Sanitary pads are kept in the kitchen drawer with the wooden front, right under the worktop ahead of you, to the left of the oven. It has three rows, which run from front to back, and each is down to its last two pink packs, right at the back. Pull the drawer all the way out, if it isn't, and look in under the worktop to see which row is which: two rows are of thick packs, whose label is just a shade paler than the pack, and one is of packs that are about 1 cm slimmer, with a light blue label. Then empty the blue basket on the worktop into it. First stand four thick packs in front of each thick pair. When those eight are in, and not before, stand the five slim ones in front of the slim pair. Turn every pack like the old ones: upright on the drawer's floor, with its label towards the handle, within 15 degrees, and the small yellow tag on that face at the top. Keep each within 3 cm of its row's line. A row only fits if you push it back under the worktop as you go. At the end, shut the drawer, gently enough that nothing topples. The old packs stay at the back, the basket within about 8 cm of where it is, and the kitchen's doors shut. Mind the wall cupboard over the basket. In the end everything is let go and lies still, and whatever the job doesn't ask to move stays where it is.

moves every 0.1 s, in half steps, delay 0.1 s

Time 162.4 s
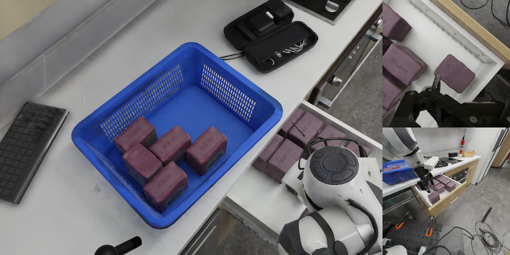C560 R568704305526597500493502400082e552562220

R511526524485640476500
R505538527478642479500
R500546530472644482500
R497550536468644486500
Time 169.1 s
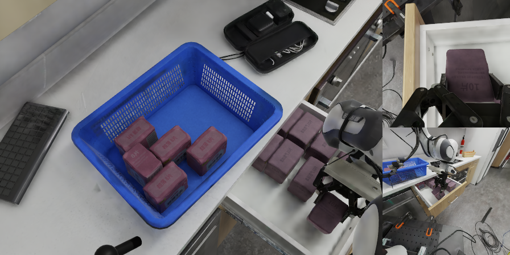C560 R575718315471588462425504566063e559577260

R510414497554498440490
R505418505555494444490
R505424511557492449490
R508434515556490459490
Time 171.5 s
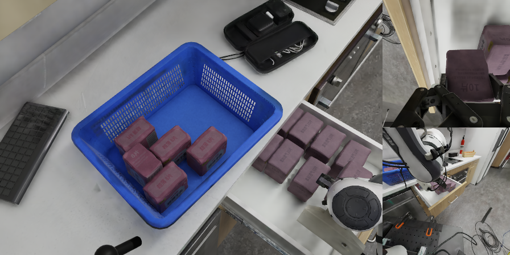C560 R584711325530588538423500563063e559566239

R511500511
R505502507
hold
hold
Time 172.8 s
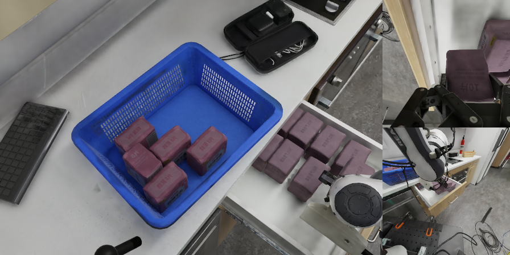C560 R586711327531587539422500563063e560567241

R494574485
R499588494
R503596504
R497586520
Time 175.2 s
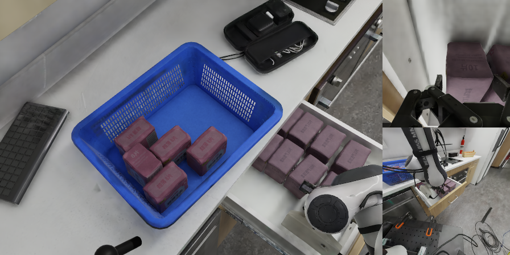C560 R580731329531587538422501562076e564577258

R493460493
R486426486
R479396475
R466370467504500502500
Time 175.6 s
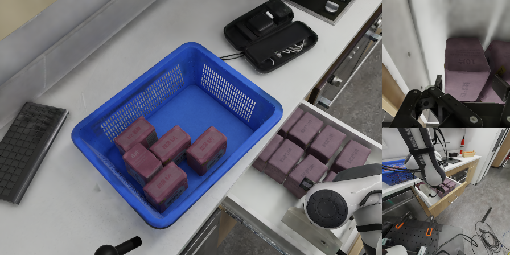C560 R580729330532587537422501563076e563576257

R456352462
R444346465508502501500
R436346466508504499500
R419350474510506497500
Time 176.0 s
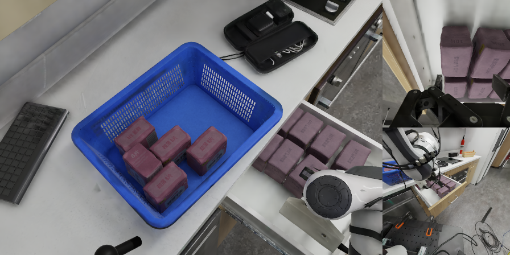C560 R575709330532587537423500564076e557567239

R410354481511508495500
R392362490509508495500
R381368499506506497500
R368382508499502504500
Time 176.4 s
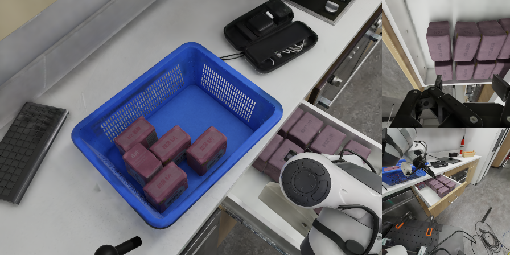C560 R562689331534585539426498568076e550562219

R361394515495500511500
R356412526485496520500
R350426536478494528500
R344448541470492532500
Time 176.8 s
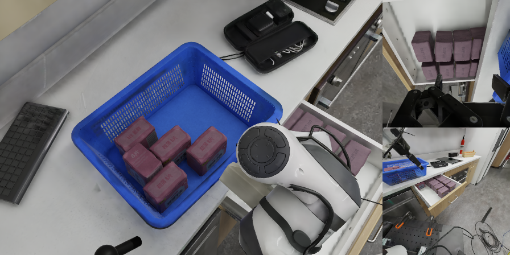C560 R540675333528589536427496568076e548561210

R339466544463490536500
R336490550457492535500
R336510556455496535500
R335528558454500530500
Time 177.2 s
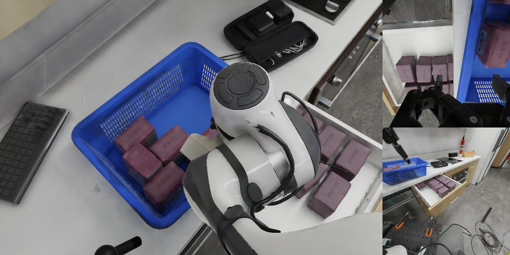C560 R519668335511597523425493566076e548561215

R335540560454502528500
R343550559454502526500
R350554556457504525500
R371554550463504520500
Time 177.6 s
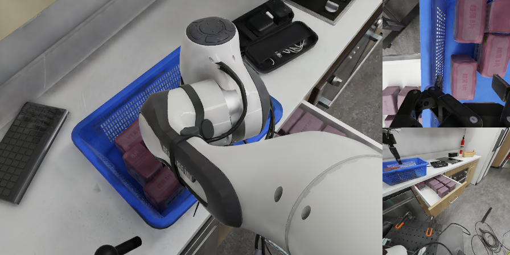C560 R493673340492600498426496567076e540566236

R390552545470504514500
R421546534479504509500
R446542525485504506500
R471526519492504501500
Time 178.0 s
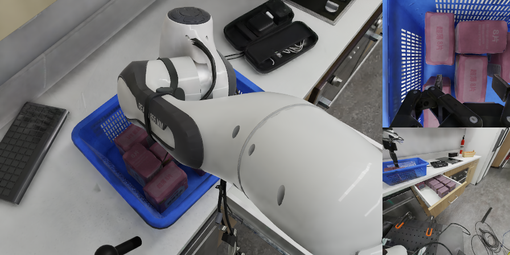C560 R477681344483597483427499568076e534573252

R486512512
R495500509
R497496506
R497496506
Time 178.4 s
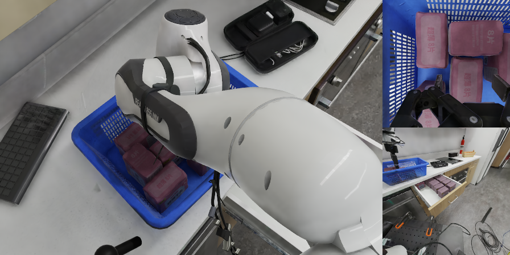C560 R475683345482597481427499568076e533576255

R499500504
R499504504
R500504502
R502504502
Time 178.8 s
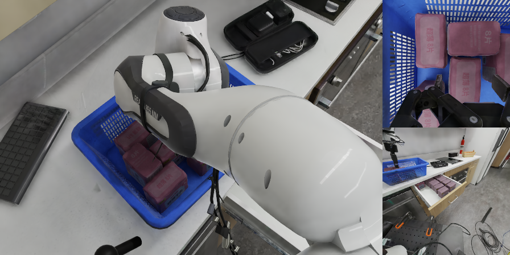C560 R474683346482596481427500568076e533576256

hold
hold
hold
hold
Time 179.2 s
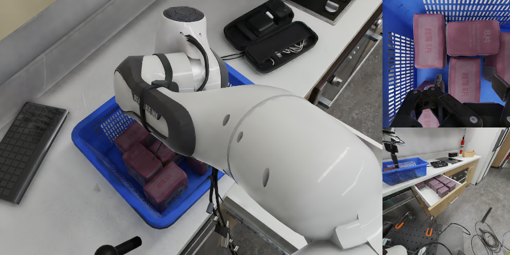C560 R474683346482596481428501569076e533576256

hold
R504500501
hold
hold
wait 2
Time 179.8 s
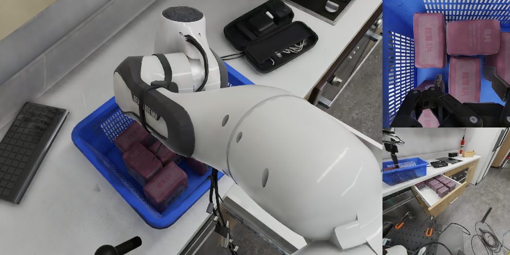C560 R474683346483597481428501569076e532576256

hold
R500500502500504500500
R499500504500508500500
R499502506500510500500
R499504506502510502500
R497510506502508502500
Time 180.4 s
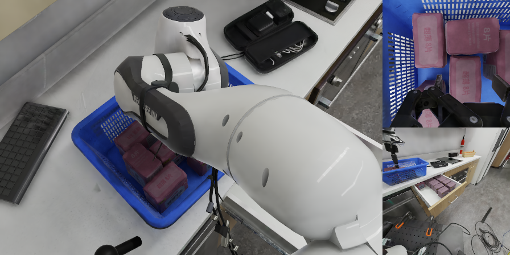C560 R475683346483597481430502571076e532576256

R496516503502506502500
R494526501
R492536501
R490544501
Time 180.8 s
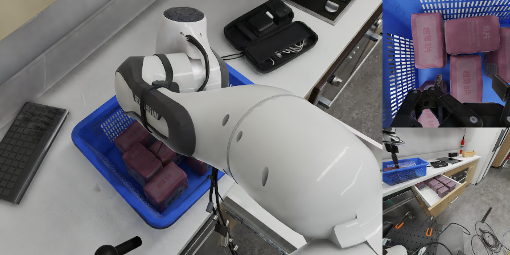C560 R475684346483597481431503573076e532577257

R490548501
R490546501505502505500
R490542501505502505500
R490532501505500505500
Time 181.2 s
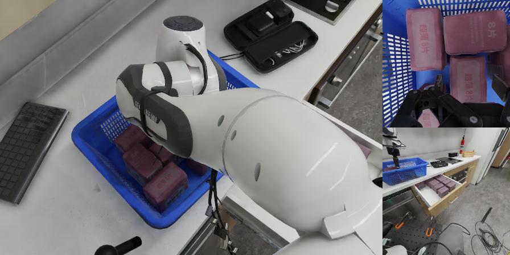C560 R475689346483597480432503573076e532578258

R490524501503500504500
R492516501505500505500
R492512503505500505500
R492508503505500505460
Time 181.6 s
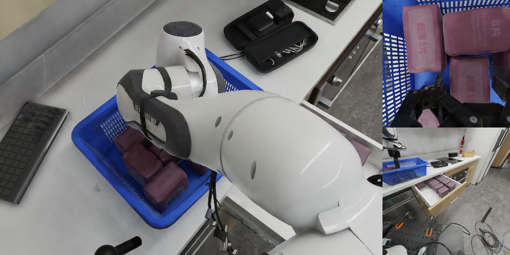C560 R475692346484597480432504573076e531579259

R492506503505500505460
R492506503505500505460
R492506501503500504460
R494486499503500504460
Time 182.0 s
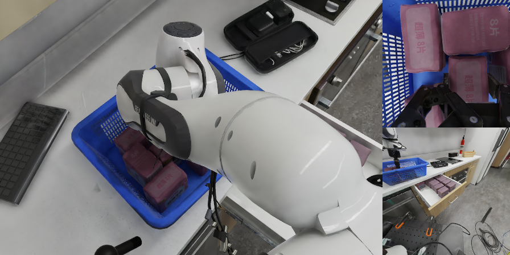C560 R474692346483597481432503573055e531579259

R494468499503500504460
R496444499501500504460
R498422500501500504460
R504406501
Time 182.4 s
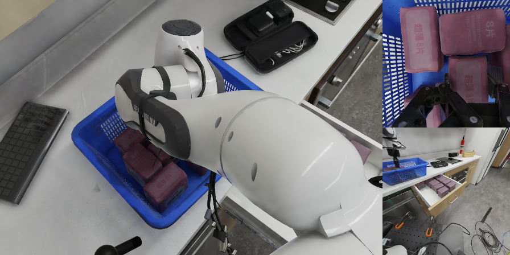C560 R473689347483597482432501573053e531578258

R510398497500500502490
R522394501500500500490
R534394504500498498490
R560396520503496492490
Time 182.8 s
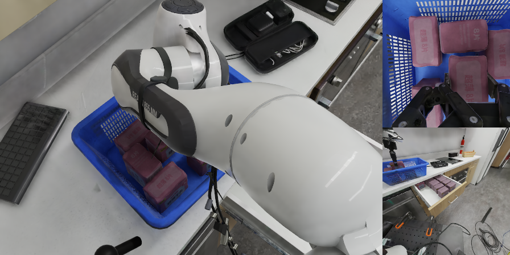C560 R474677348481597484431499573053e533575254

R585398533505494491490
R617410547510490487490
R642424556512486487490
R659442550512484487490
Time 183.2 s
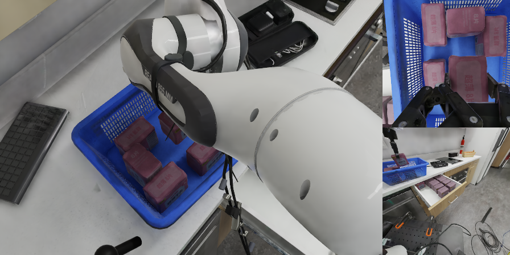C560 R483665353486598488430498572053e536573252

R666454539512484487490
R655462505507486489490
R638466475503486492490
R621470422497490496490
